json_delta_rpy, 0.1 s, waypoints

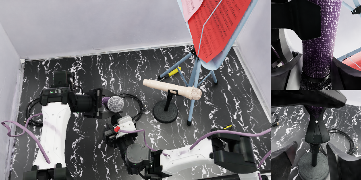R 243 149 187, 96 26 3, 26 -96 4, 50. L 264 136 279, 17 -85 -50, 85 -13 51, 44. Camera -176 141 991, 56 -8 -82, -14 -99 1

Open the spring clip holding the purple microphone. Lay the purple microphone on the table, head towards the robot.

{"right": {"position": {"x": 6.0, "y": 0.8, "z": 2.3}, "rotation": {"roll": 1.2, "pitch": -0.2, "yaw": 0.6}, "grip": 0.47}, "left": {"position": {"x": -3.8, "y": 0.4, "z": -9.7}, "rotation": {"roll": 1.4, "pitch": 1.2, "yaw": 0.1}, "grip": 0.00}}
